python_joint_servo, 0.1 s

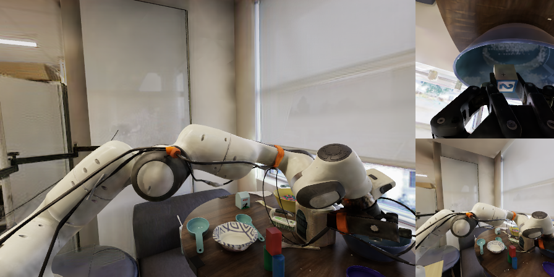R joints -16 47 -3 -65 28 148 -55, 872 -249 72, 66 4 -75, -26 95 -18, 31. Camera 172 -563 407, 43 90 -8, 90 -43 -2
arm.servo_j([-0.279, 0.821, -0.047, -1.141, 0.484, 2.591, -0.952])
arm.gripper.move(0.031)

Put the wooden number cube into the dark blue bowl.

arm.servo_j([-0.301, 0.911, -0.028, -1.017, 0.493, 2.556, -0.965])
arm.gripper.move(0.000)
